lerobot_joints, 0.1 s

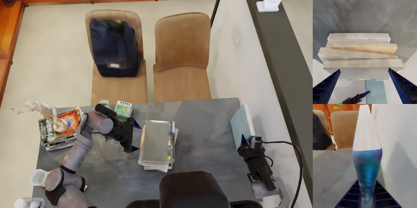R joints 30 -42 -9 -122 -27 16 -75, 368 -408 162, 93 0 -36, 1 -100 4, 18. L joints -45 51 -28 -90 89 84 -28, 387 129 163, -5 -49 -87, 100 -10 0, 103. Camera 80 57 1268, 41 -2 -91, -6 -100 0
{"right_j1.pos": 30.1, "right_j2.pos": -42.0, "right_j3.pos": -8.8, "right_j4.pos": -122.0, "right_j5.pos": -26.8, "right_j6.pos": 15.6, "right_j7.pos": -74.8, "right_grip.pos": 18, "left_j1.pos": -44.7, "left_j2.pos": 50.9, "left_j3.pos": -27.5, "left_j4.pos": -89.8, "left_j5.pos": 88.8, "left_j6.pos": 84.1, "left_j7.pos": -27.5, "left_grip.pos": 100}

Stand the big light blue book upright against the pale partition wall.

{"right_j1.pos": 29.1, "right_j2.pos": -42.6, "right_j3.pos": -7.9, "right_j4.pos": -119.6, "right_j5.pos": -28.3, "right_j6.pos": 13.5, "right_j7.pos": -74.0, "right_grip.pos": 0, "left_j1.pos": -44.7, "left_j2.pos": 50.9, "left_j3.pos": -27.5, "left_j4.pos": -89.8, "left_j5.pos": 88.8, "left_j6.pos": 84.1, "left_j7.pos": -27.5, "left_grip.pos": 100}
